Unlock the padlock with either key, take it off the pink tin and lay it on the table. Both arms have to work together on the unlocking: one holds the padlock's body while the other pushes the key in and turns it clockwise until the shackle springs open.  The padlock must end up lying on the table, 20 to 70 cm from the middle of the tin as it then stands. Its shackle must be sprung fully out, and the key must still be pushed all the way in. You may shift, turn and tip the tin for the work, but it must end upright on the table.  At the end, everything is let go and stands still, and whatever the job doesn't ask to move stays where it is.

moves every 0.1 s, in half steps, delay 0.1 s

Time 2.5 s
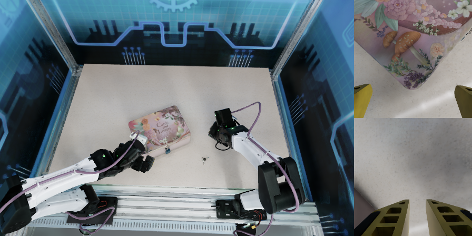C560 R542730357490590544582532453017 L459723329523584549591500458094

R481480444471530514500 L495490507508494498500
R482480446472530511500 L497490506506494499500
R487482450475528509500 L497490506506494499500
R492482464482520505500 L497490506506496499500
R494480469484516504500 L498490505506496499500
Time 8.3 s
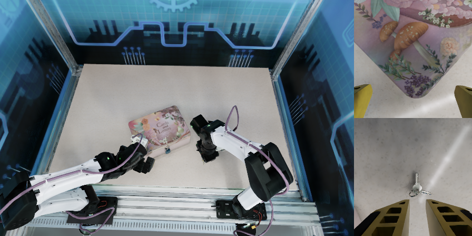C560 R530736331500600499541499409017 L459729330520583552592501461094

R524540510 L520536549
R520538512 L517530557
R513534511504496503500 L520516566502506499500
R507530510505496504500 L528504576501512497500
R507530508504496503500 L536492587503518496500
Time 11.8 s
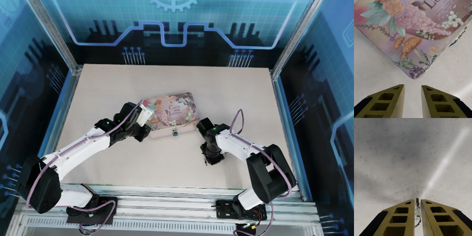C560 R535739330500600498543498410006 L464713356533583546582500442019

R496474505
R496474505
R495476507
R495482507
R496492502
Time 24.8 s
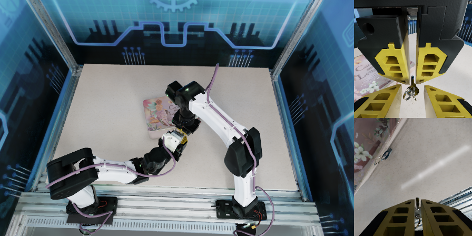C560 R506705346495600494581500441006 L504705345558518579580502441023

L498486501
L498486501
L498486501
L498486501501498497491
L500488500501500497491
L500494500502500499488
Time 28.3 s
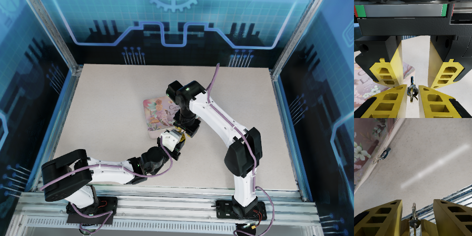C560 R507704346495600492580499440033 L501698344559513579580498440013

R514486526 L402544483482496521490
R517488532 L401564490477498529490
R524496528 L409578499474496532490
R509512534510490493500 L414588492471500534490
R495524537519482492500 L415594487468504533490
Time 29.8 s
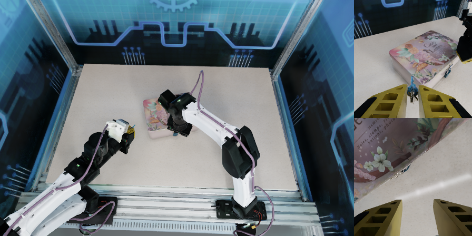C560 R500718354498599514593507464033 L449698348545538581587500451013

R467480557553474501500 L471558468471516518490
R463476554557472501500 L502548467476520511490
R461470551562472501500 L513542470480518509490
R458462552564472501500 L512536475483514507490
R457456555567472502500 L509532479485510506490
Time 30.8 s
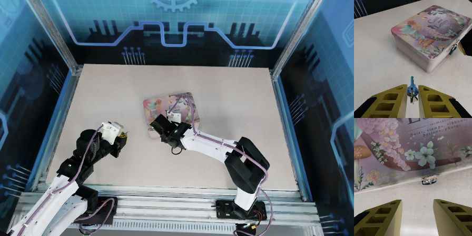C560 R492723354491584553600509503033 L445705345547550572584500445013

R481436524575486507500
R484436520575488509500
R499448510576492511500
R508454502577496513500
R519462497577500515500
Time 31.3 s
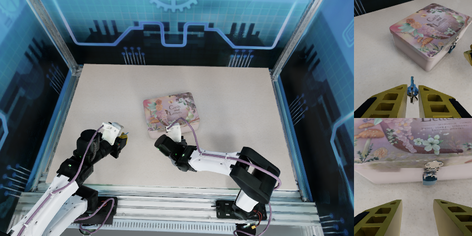C560 R495728347484563576598500521033 L445705344547551572584500445013

R519460497574502519500
R506442511563506523500
R495448523553508526500
R491462530545510524500
R499482523537510518500
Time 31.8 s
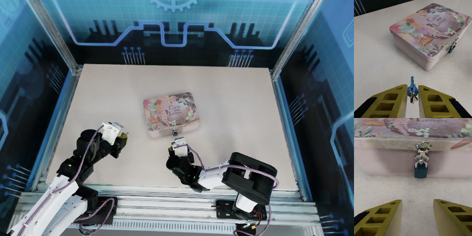C560 R499732344479542588597496525033 L445705344547551572584500445013

R500484521529510516500
R493474524526508518500
R491470525521508518500
R495476523519510515500
R499480523516510512500
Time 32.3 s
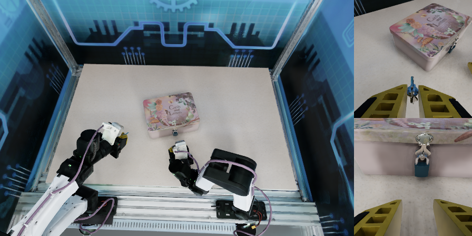C560 R498736345477536591597497525033 L445705344547551572584500445013

R502484524515510510500
R503484526515510510500
R500484525515510510500
R499478523515510510500
R499472523514510513500
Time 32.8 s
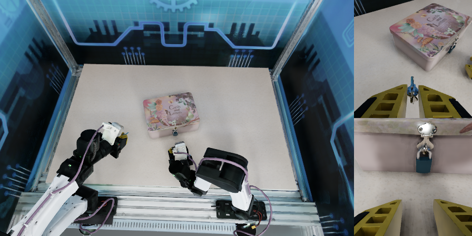C560 R498739345477536591597496526033 L445705344547551572584500445013

R499468523514510513500
R501468522513510511500
R501470522513510511500
R501472522513510511500
R500474521512508509500
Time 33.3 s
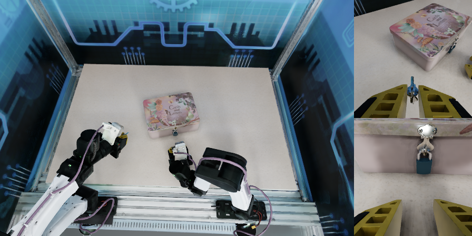C560 R498738346478534592597497525033 L445705344547551572584500445013

R498476517511506508500
R495478512508504507500
R497486506506502506500
R499496503
hold
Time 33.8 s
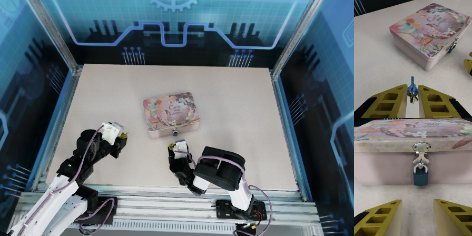C560 R498735348479528594598500522033 L445705344547551572584500445013

hold
hold
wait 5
R500506513
R499510528
R495512541
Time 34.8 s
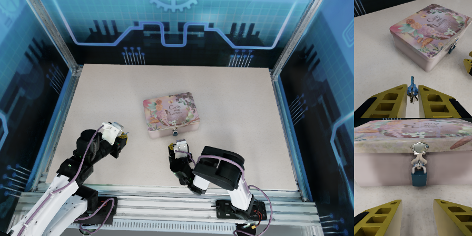C560 R500736350481529594598499520033 L445705344548551572584500445013

R485506544499492503500
R480500529500490504500
R479498525500490504500
R477498521502490504500
R479498525502492504500
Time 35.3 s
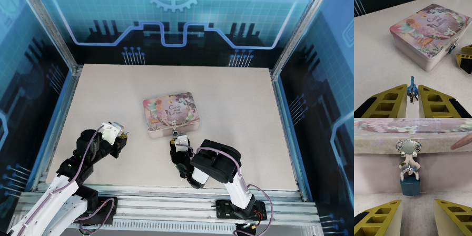C560 R500738357482530594598498520033 L445705344548551572584500445013

R480498522502492504500
R480496518502492504500
R481496515500492504500
R481494515500492504500
R480496518500494504500
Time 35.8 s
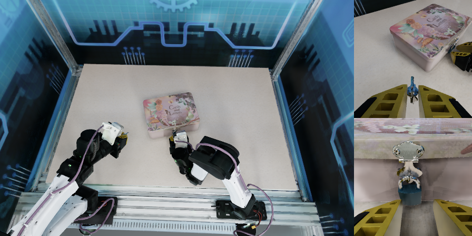C560 R499739361480530594598498521033 L445705344548551572584500445013

R483498514502494504500
R484498509
R488498504
R488494502
R488492502502496504500
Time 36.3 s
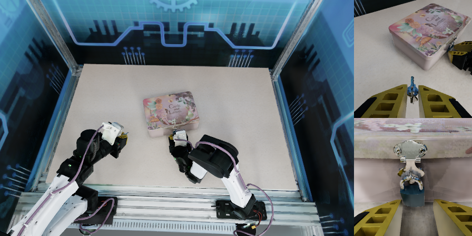C560 R498740362480530593598498521033 L445705344548551572584500445013

R488492502
R488492502
R491494500499496503491
R496498500499498503491
R497498499500498500482
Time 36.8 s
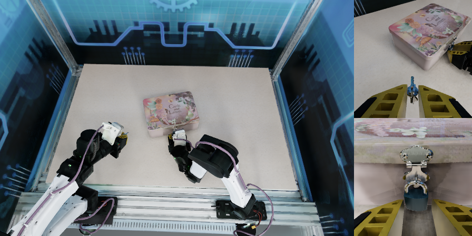C560 R497739362478529593597499523025 L445705344548551572584500445013

R500498500500500500484
R500498500500500500485
R500498500500500500491
R500498500500500500491
R500498500500500500491
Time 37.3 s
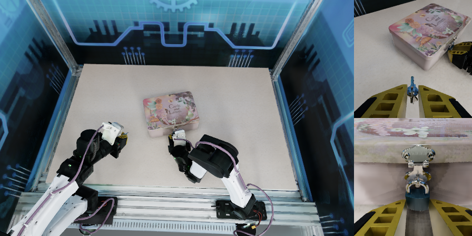C560 R497739362478529593597499524024 L445705344548551572584500445013

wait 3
R502498495485500497490
R504498491471500493490
R504498486459502491490
R506502485452502492490
R508508482447506490490
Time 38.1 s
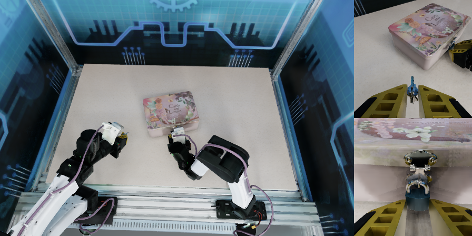C560 R496738362478540589597498525024 L445705344548551572584500445013

R514510479447508490490
R516506475447510490490
R520502471447514490490
R524500469445516491490
R527498465444518489490
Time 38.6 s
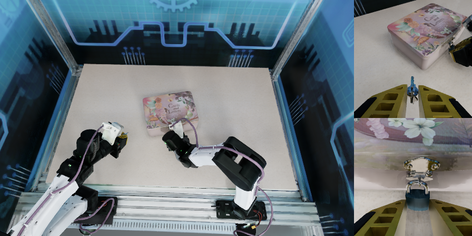C560 R496737359484569571597500523024 L445705344548551572584500445013

R529494461444520489490
R532490458446522488490
R533486457447522490490
R532484455447522490490
R535486456444524489490
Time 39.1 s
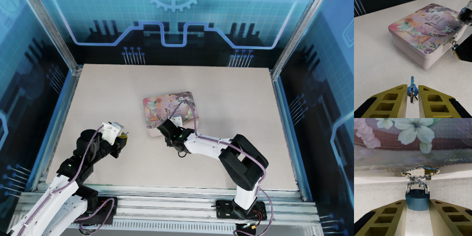C560 R497734356490586551599502515024 L445705344548551572584500445013

R536492453443524488490
R533500452445522487490 L525498484509494504490
R536504449447518486490 L548494467518490508490
R535504451452516487490 L556496461523484508490
R532498455453516489490 L540504474523468505490
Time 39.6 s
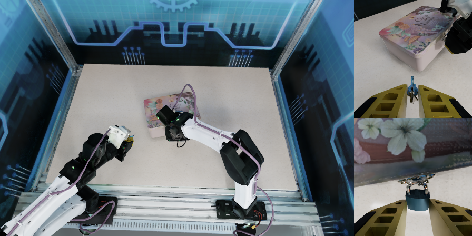C560 R498729353495597525600504504024 L456702338553546571579506438013

R529494457453514489490 L530516493525456505490
R526494461456514490490 L526514502525454505490
R525496459455512488490 L527520513525452500490
R526496456453512489490 L533512519530452493490
R526496456453510489490 L538504516532456487490
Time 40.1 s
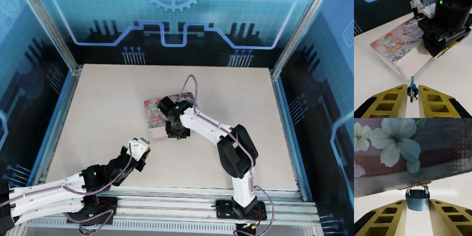C560 R498726352495600506600505498024 L470705334540539583585518451013

R526494456450508491490 L544504515531458481490
R528494455447506490490 L548498513533460473490
R526494456449504489490 L545492512530464472490
R525498454459502488490 L545496507531464465490
R525500454471500488490 L545502503530462459490
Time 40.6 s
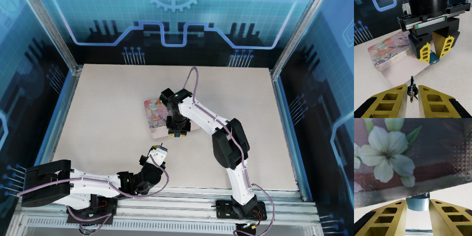C560 R499725352494599487600505492024 L484712335528522594593520468013

R524498455478500489490 L528504501523468467490
R524498460480500488490 L520512498518470470490
R522498461480500488490 L512508498516472471490
R521500463483498489490 L510518497512478480490
R517500473486500492490 L505522497509484491490
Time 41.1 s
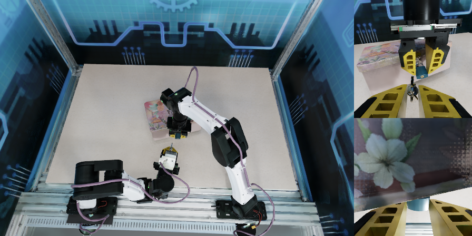C560 R500724349496598482600503492023 L494717335517507598598504483013

R514500479489500492490 L504514503506486494490
R508502486493500495490 L511516503504488500490
R505502493 L503520501501492506490
L498524501501494511490
L498526501500494513490
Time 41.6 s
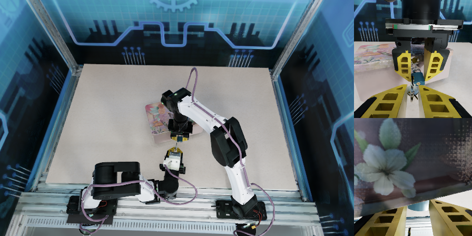C560 R502725346499597477600499492023 L497716335513503599599495487013

L504528503499496514490
L502528504500496516490
L502530504498496517490
L500536504499496519490
L496534502499496519490
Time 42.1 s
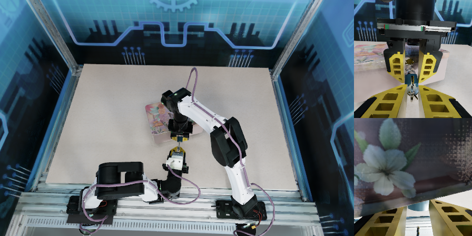C560 R502725346499597477600499492023 L501716336513502599599493487013

L491534500498496522490
L487530500497496520490
L487528500499496519490
L487528500499496519490
L487528500499496519490
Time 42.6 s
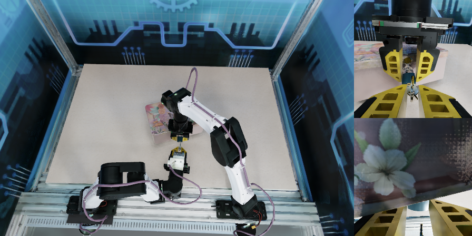C560 R502725346499597477600499492023 L501717336513502599599494487013

L487526500498496517490
L488520499499498514490
L491516500499498512490
L493512499500500509490
L493510499499500507490
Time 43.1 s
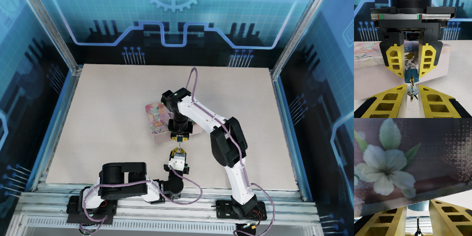C560 R502725346499597477600499492023 L500720336511503599599500489013

L495504498
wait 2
L500496500
L500496500
L500496500
L500496500
L500496500
L500496500
L500496500
L500496500
L503500505499498494490
L505506509498496488490
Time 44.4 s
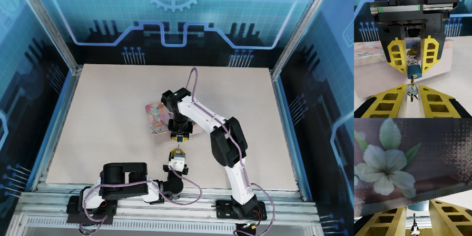C560 R502725346499597477600499492023 L500721336511504599599503489013

L508510511497494486490
L509512513496494484490
L510510515497494486490
L509514516497492486490
L509516516497492486490
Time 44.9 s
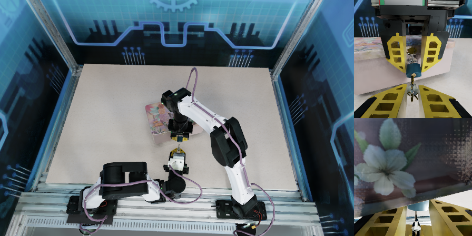C560 R502725346499597477600499492023 L500722337510505599599496491013

L510516515498492488490
L507518512499494494490
L505516509
L504512507
L504508507
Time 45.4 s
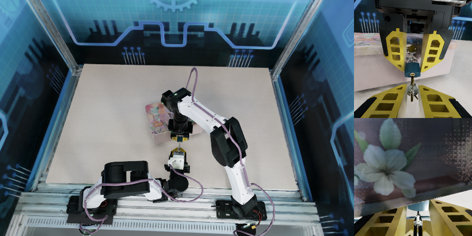C560 R502725346499597477600499492023 L501723338508506599599491492013

L504508507
L504508507
L504508507
L502504504
hold
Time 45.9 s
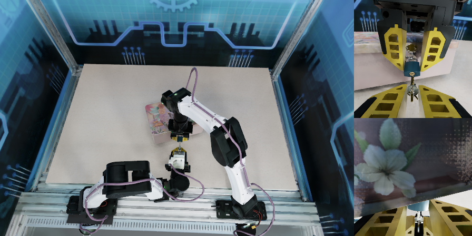C560 R502725346499597477600499492023 L501724339507506600599491494013

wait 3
L501500502
L500500504
L501502506
L500502509
L503502510
L503500510
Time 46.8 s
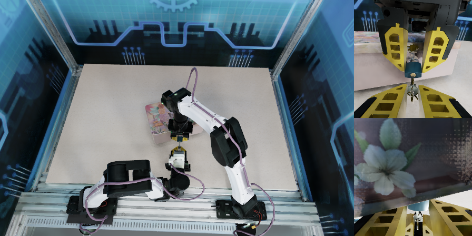C560 R502725347499597477600499492023 L501725340505506600599491495013

L505498509
L507498510
L507498510
R503498496 L508498511
R503498496 L507496510
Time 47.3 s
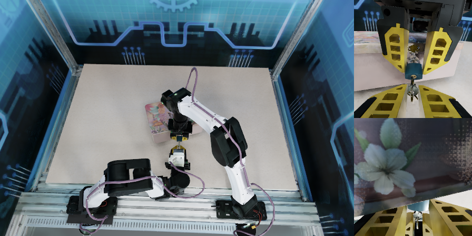C560 R501725347498598478600500492023 L500725341504506600599490496013

R504498495 L508496507
R504498495 L507496505
R504498495 L506496503
R503498494 L506496503
R503498494 L506496503
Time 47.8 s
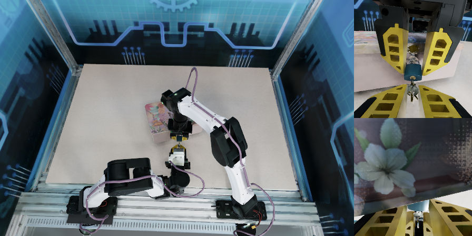C560 R501725347498598478600500492023 L500725342504506600599491496013

R504498495 L507496501
R504498495 L507496501
R504498495 L504496500
R504498495 L504496500
R503498496 L503496501
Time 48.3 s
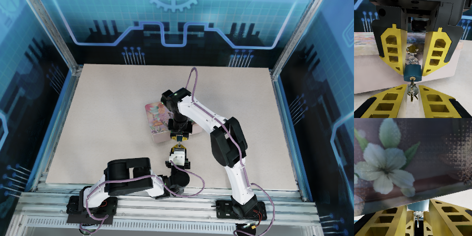C560 R502725347499598478600500492023 L501725342505506600600492495013

R503498496
hold
hold
hold
hold
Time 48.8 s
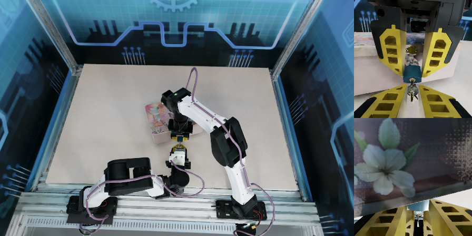C560 R502725347499597477600499492023 L501725342507506600599491494013

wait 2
L497500504
L499500510
L499500514
L500500516
L501500515
L501500515
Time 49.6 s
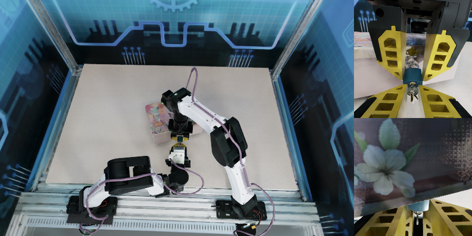C560 R502725347499597477600499492023 L501725344507506600599490494013

L500500513
L499500512
L499500510500498516490
L500500509500496530490
L500500509501496543490
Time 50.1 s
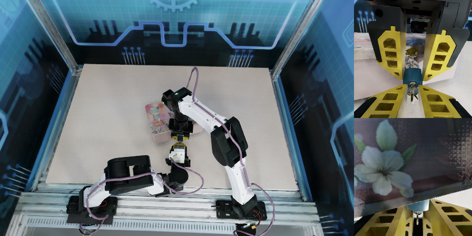C560 R502725347499598478600500491023 L501725345508506600600494493013

R500500496 L500500509500496550490
R497500495 L499500507500494555490
R496500493 L498500505501494556490
R496500493 L498500505500494559490
R496500493 L497500504500494559490
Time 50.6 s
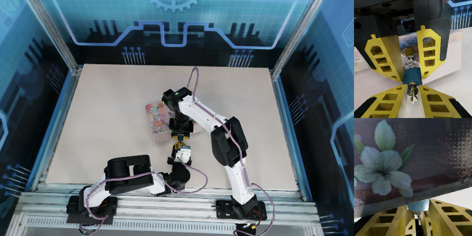C560 R503725348499598479600499491023 L502725345506506600598518493013

R496498493 L497500504501494561490
R497498490 L499500503501496561490
R497498490 L499500503500494559490
R497498490 L499500503500494559490
R497500490 L499500503501494543490
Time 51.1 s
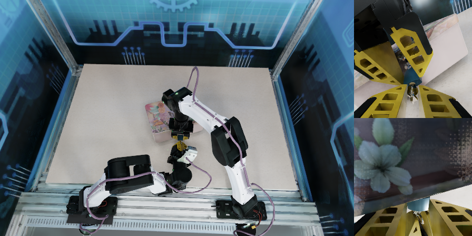C560 R503725348499598479600500491023 L502725346502507600585552494013

R499500489 L498502501500496530490
R499500489 L500502500501496518490
R499500489 L500502500499496512490
R500500491 L500500500499496507490
R500500491 L501502502500496504490
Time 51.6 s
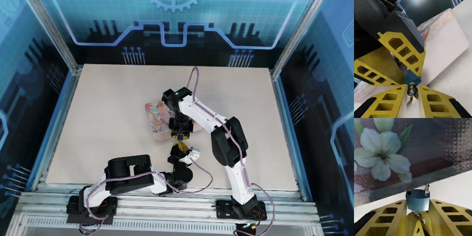C560 R503725348499598479600500491023 L502725346502507600579560495013

R500500491 L500502500
R500500491 L500502500
R500500491
R500500491
R500500491
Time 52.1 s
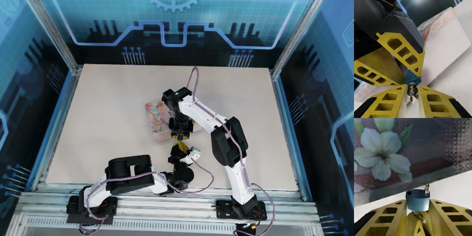C560 R502725348499598479600500491023 L502725346500506600579562496013

R500500491
R501500493
R501500493
R501500493 L501500502500500487490
R501500493 L501500502498502471490
R501500493 L500500500498502458490
R501500493 L500500500498502451490
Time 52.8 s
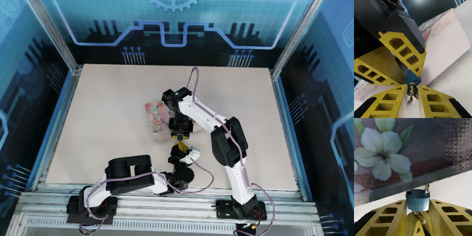C560 R502725348499598479600500491023 L502725346499506600584555497013

R501500493 L498500501497504449490
R501500493 L497500499498504446490
R501500493 L497500499498506446490
R501500493 L497500499497506445490
R501500493 L497500499498508442490
